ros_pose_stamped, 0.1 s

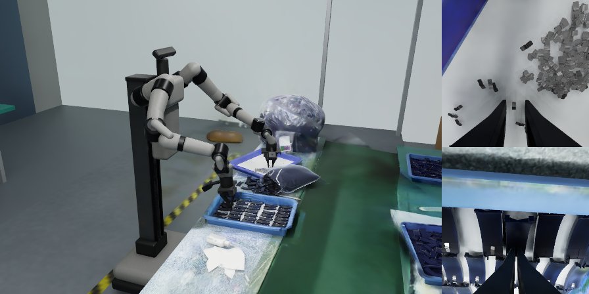R 440 -300 27, 15 1 -99, -11 99 0, 2. L 503 196 21, 0 0 -100, -96 -28 0, 17. Camera 906 -1720 836, -32 88 -34, 94 34 0
right_pose: {position: {x: 0.4395, y: -0.2995, z: 0.0267}, orientation: {x: -0.056, y: 0.995, z: 0.003, w: 0.077}}
right_gripper: {position: 0.0021}
left_pose: {position: {x: 0.5027, y: 0.1962, z: 0.0210}, orientation: {x: 0.799, y: -0.601, z: 0.000, w: 0.001}}
left_gripper: {position: 0.0174}

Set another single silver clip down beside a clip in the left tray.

right_pose: {position: {x: 0.4404, y: -0.2987, z: 0.0235}, orientation: {x: -0.056, y: 0.995, z: 0.004, w: 0.077}}
right_gripper: {position: 0.0011}
left_pose: {position: {x: 0.5019, y: 0.1964, z: 0.0187}, orientation: {x: 0.798, y: -0.603, z: -0.001, w: 0.001}}
left_gripper: {position: 0.0188}
